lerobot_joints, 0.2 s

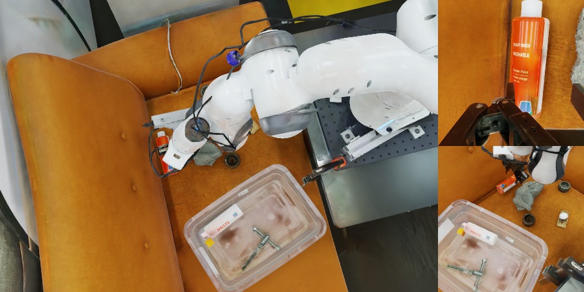R joints -1 80 -11 -92 -35 191 -60, 599 -66 83, 28 -8 -96, -96 -6 -27, 60. Camera 516 240 1499, -5 -20 -98, -97 24 0
{"j1.pos": -1.0, "j2.pos": 80.4, "j3.pos": -10.6, "j4.pos": -92.4, "j5.pos": -35.2, "j6.pos": 191.0, "j7.pos": -59.9, "grip.pos": 69}

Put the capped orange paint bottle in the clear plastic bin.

{"j1.pos": 1.1, "j2.pos": 89.2, "j3.pos": -13.8, "j4.pos": -84.0, "j5.pos": -30.8, "j6.pos": 196.4, "j7.pos": -58.9, "grip.pos": 70}
